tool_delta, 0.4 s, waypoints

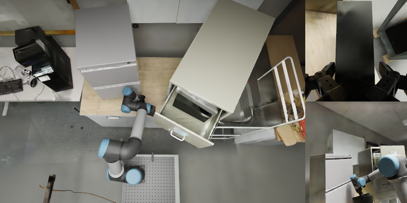R -97 1582 461, 34 93 -15, -37 -1 -93, 85. Camera 1720, 0 95 30, 100 0 0

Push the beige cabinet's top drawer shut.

R574543365548500503501
